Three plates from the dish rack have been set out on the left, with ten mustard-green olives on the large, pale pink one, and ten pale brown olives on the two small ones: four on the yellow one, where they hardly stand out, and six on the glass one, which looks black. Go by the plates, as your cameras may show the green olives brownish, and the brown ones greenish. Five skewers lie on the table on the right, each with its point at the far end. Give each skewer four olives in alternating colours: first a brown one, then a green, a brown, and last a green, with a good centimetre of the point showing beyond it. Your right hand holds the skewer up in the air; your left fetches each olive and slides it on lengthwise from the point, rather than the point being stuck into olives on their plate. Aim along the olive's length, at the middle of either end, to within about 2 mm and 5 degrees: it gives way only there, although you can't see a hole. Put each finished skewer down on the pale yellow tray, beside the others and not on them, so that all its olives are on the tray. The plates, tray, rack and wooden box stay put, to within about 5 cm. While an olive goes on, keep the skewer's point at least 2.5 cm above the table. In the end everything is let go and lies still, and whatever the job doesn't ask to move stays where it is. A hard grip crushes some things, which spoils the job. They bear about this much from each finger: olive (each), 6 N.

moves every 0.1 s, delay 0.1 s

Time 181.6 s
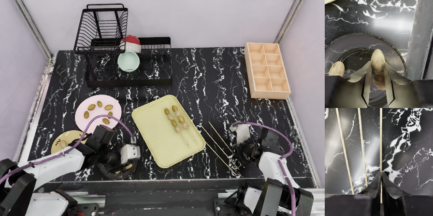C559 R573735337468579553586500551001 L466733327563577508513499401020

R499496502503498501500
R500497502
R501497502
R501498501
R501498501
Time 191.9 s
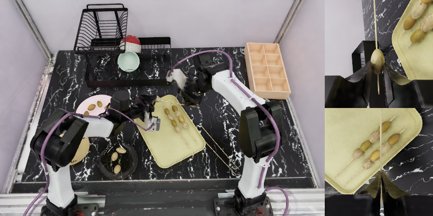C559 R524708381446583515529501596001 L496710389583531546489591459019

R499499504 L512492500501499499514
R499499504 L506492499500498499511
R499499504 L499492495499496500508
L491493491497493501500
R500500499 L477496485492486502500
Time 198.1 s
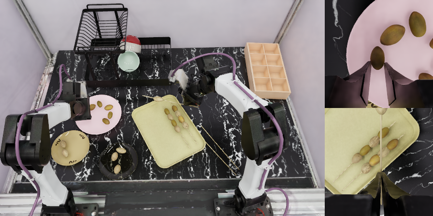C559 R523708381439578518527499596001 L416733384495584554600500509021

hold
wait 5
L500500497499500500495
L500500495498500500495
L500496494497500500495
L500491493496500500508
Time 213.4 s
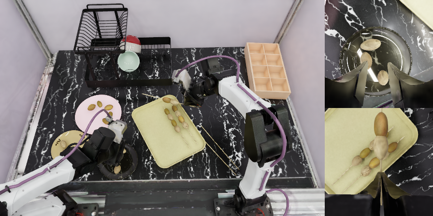C559 R523708381434572519527499596001 L458721337532577556590495456034

L477508504502491506500
L478507503502492506500
L483502506503493505500
L488500505503495505500
L492500504502497504500
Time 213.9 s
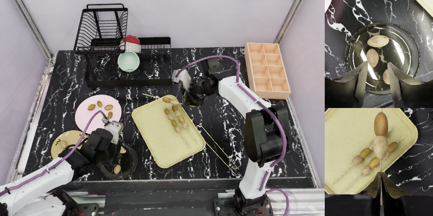C559 R523708381434572519527499596001 L454723337527577557592497461034

L495501502501498503500
L497501500
L499501500
hold
hold
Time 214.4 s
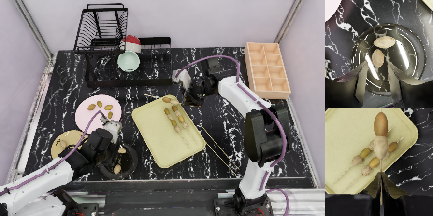C559 R523708381434572519527499596001 L452723338523577560593500464034

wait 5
L501501500500498499500
L501501501501496499500
L502504501501495498500
L502507501501493499500
L502510501502494499500
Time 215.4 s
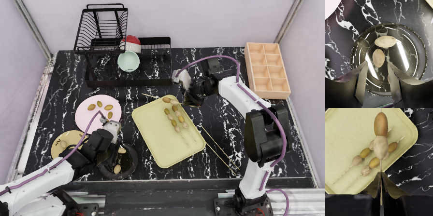C559 R523708381434572519527499596001 L451725337521578559594500467034

L504510504503495498500
L503510505504496498500
L504510507504497497500
L504509506504498498500
L504507506504499498500
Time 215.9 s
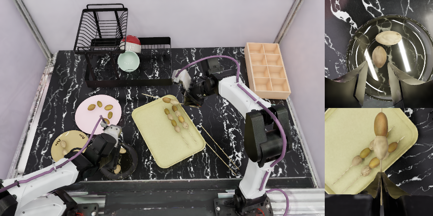C559 R523708381434572519527499596001 L450731336517579558596501471034

L505503507504499498500
L505499507504499497500
L505497507504500498500
L504497505504500498500
L503497504503500498500
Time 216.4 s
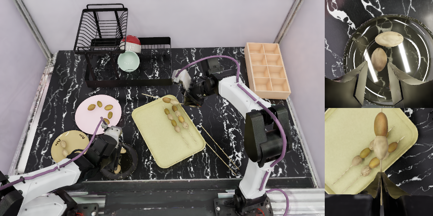C559 R523708381434572519527499596001 L451733336518579559596500471034

L503498504503499498500
L502497504503500499495
L502498503502500499495
L502498502502500500495
L501499501501500500495
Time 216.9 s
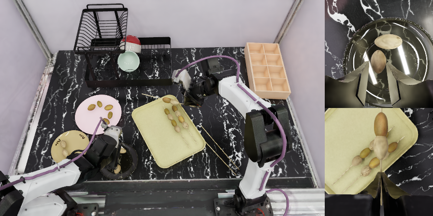C559 R523708381434572519527499596001 L451733337519577560596500471029

L500499500500500500495
L499500500500499500495
L499500500500499500495
hold
hold
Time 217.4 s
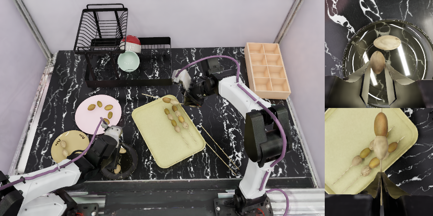C559 R523708381434572519527499596001 L452733337519577561596500471022

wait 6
L497501497498500501495
L495502495497500502495
L495498494497501503495
L495493492496502504508
L498483498499506505500
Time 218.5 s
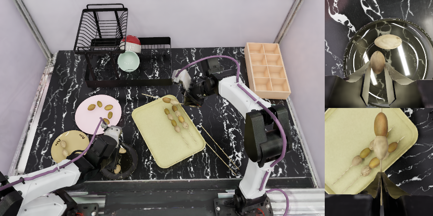C559 R523708381434572519527499596001 L451732337518577561596500472022

L502472505502510505500
L510463521507519509500
L516459533511527512500
L519463547515536519500
L521469557517543524500
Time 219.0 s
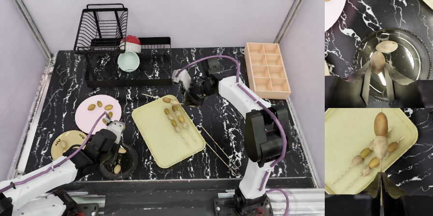C559 R523708381434572519527499596001 L453723342520575563591510459022

L526471566523549526500
L532467574528554525500
L537462576534557521500
L540459577538559518500
L541458575541559513500
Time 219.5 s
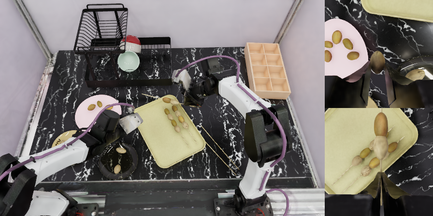C559 R523708381434572519527499596001 L458718363531569565552546427022

L541458573543559510500
L537459570543556506500
L534460568543553502500
L532462558539546499500
L531465549535540497500
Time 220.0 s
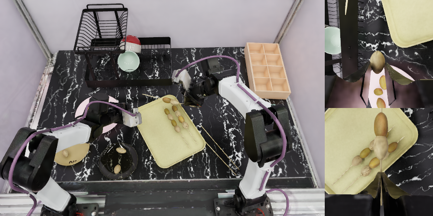C559 R523708381434572519527499596001 L463715387559552562504575434022

L532468531528533496500
L531472518523527496500
L527477507517521496500
L522482503513516496500
L517484502509512496500
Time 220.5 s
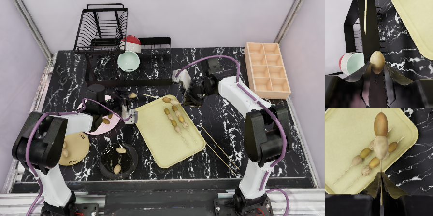C559 R523708381434572519527499596001 L470711396576538553489588453022

L514484503507509497500
L512485503506508497500
L511486503506507497500
L511486503505507497500
L511487503505507497500
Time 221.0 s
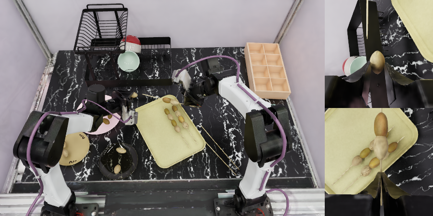C559 R523708381434572519527499596001 L471710396578536552488589456022

L509489502504506498500
L507494501503505499500
L504498499501503499500
hold
hold
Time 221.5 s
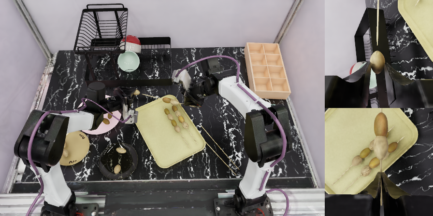C559 R523708381434572519527499596001 L474707397582531548488591461022

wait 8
L500500500
L502500499
L504500499500500501500
L506500498500501500500
L504500499
L504500499
L503500500
L503500500
L502500500
L502500500
L502500500
hold
hold
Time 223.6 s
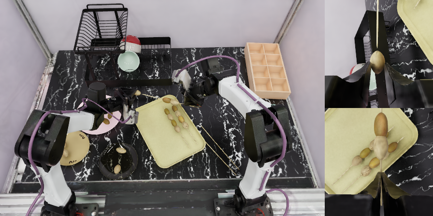C559 R523708381434572520527499596001 L475707396582531547488591461022

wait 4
L503500499
L507500497500501500500
L509499496
L509500497
L507500499500498501500
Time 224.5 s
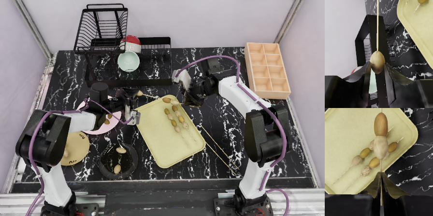C559 R523708381434572520527499596001 L477707395583531546487591462022

L507500500500496501500
L512500497500496501500
L516500494500497501500
L512500495
L505500497
